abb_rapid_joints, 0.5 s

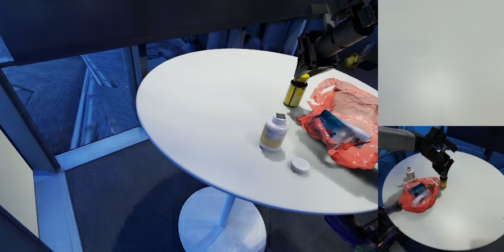R joints -5 136 118 -29 10 10, 589 -77 105, 65 -24 -72, -34 -94 1, 36. Camera 280 522 371, 65 -42 -64, -52 -86 4
MoveAbsJ [-5.2,135.8,118.0,-29.5,10.4,10.4], vmax, fine, tool0;
g_MoveTo 36.2;

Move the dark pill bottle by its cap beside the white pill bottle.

MoveAbsJ [3.2,132.8,121.3,-36.8,17.2,18.4], vmax, fine, tool0;
g_MoveTo 0.0;
